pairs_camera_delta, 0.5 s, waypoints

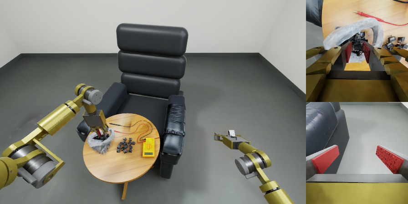R 435 202 911, 3 -5 100, 100 1 -3, 83. L -309 197 889, 1 71 70, 100 0 -1, 27. Base. Camera 839, 0 -71 -70

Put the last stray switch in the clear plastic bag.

R: position x=+0 y=+0 z=+0 rotation rx=-0.1 ry=+0.0 rz=-0.1 | L: position x=+0 y=-5 z=-9 rotation rx=-0.4 ry=+0.0 rz=+0.3 grip=+18 | base forward=+0 left=+0 turn_left=+0.0
